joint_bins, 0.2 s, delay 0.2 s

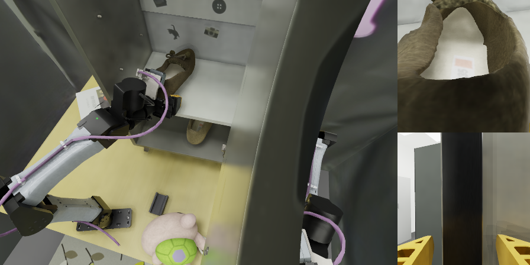R joints 157 54 46 55 55 -42, -158 -93 485, -3 91 42, 100 3 1, 49. L joints -46 76 78 -27 -16 -7, 316 45 352, 80 -44 -40, -48 -88 -1, 92. Camera -153 -39 889, 50 -3 -86, -7 -100 0

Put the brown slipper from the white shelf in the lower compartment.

128 128 128 128 128 128 136 128 128 128 128 128 128 255
